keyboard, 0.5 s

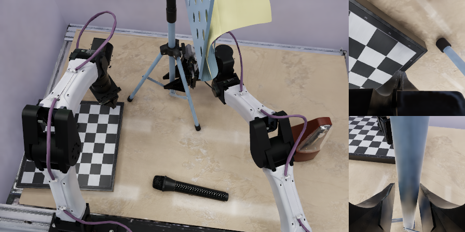R -23 800 483, -99 0 -11, -11 1 99, 33. L -210 846 419, -8 99 11, 82 0 58, 0. Camera 918, 0 91 41, 100 0 0

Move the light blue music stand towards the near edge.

R> a1 x1 L> d2 f14 w1
